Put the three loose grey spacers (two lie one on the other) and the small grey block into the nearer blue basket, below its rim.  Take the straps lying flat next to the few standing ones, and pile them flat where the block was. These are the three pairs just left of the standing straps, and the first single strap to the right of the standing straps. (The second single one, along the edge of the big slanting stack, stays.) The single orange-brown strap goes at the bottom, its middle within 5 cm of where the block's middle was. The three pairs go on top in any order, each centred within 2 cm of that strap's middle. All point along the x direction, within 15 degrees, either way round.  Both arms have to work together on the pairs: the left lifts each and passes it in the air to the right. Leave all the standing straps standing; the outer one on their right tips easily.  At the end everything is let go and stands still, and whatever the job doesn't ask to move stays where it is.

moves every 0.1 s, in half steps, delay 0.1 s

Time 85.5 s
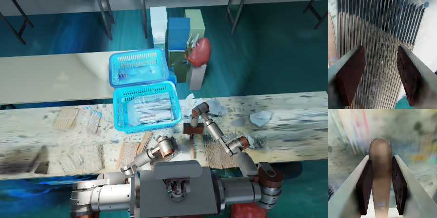C560 R551843381500598480600499500017e604792340 L504831355512598513574500433031e438802310

R524502507500490500490e512498503
R510500503e506500500
hold
hold
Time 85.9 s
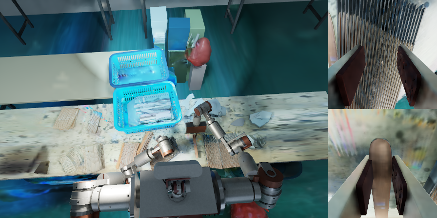C560 R555844383502598480600499506017e606791341 L504831355512598513574500433031e438802310

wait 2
R500510508
R497518516
R497514514
R497516512
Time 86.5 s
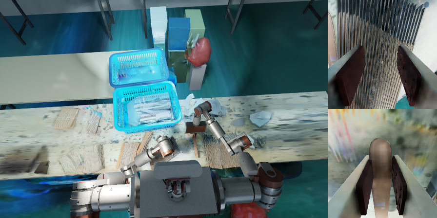C560 R555846384501598479600500505017e606791341 L504831355512598513574500433031e438802310

R497520516
R498522508
R498522500
R500514498500500500520
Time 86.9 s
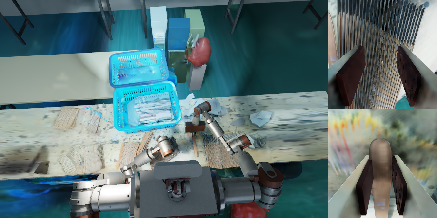C560 R554850387501598480600500505017e605790342 L504831355512598513574500433031e438802310

R500504498500500500520
R500500500500500500512
hold
hold
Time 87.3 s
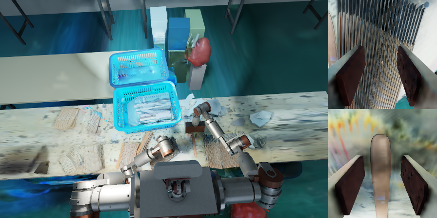C560 R554850386501598480600500505036e605791341 L504831355512598513574500433031e438802310

hold
R498488500
R496476502
R498478502
R502482496
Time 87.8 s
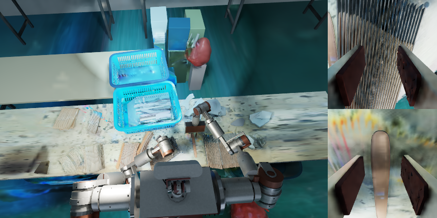C560 R554848386502598479600499506036e605791341 L504831355512598513574500433031e438802310

R507484488e498508492
R505480488e497508490
R503480488
R503478488
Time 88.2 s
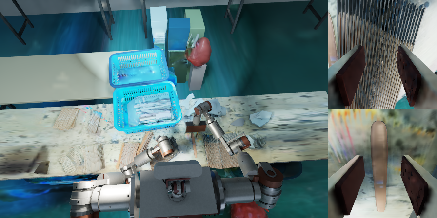C560 R555844385502598480600500506036e605791341 L504831355512598513574500433031e438802310

R503478490
R500488494
R500496498
hold
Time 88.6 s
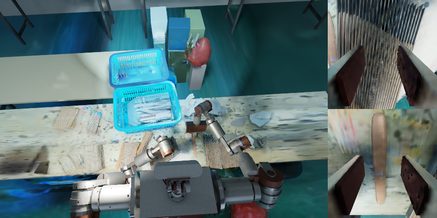C560 R555841383502598480600499506036e605791341 L504831355512598513574500433031e437802310

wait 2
L489508511500496496500e486508491
L454532540505486484500e444532467
L400552573515474473500e393554434
L345552596527468473500e361558410
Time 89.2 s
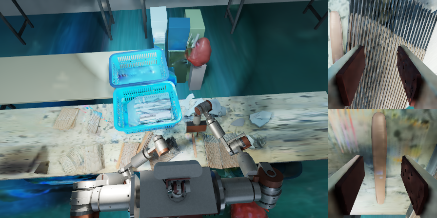C560 R555840383502598480600499506036e605791341 L497835362519596518579496438031e430806306

L308532600537468482500e355544402
L313508584536472492500e375526411
L369496549526484499500e419510442
L447496515510494501500e467504476
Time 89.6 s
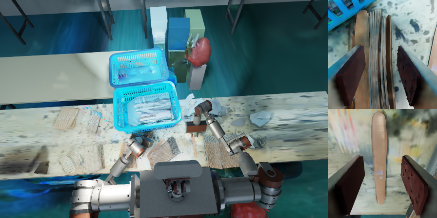C560 R555840383502598480600499506036e605791341 L462839381523586545589499455031e404814289

L490500501
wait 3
L500504500
L500506500
L500506498
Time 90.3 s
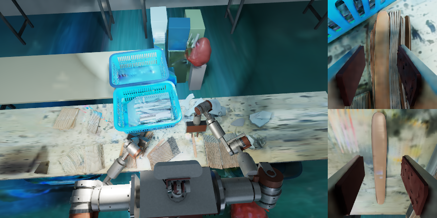C560 R555841383502598480600499506036e605791341 L458839382523585548590500457031e401814286

L498506498
L498506500
L498504500
L500504500
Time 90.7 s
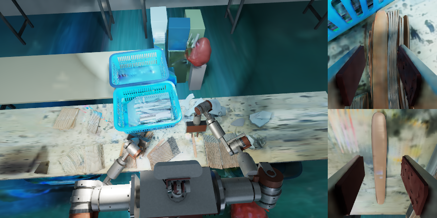C560 R555841383502598480600499506036e605791341 L458840382523585548590500456031e401815286

L500506500
L498506498
L498504498
L498504500
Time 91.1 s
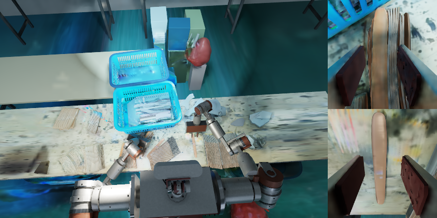C560 R555841383502598480600499506036e605791341 L458841381523585548590500456031e400815285

L498506500
L498506500
L500504500
hold
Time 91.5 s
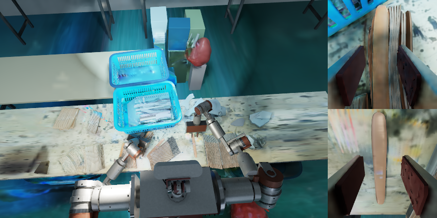C560 R555841383502598480600499506036e605791341 L458841381523585548590500456031e400815284

hold
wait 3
L504500506500502500469
L505500512500502500469
L503502514500500500488
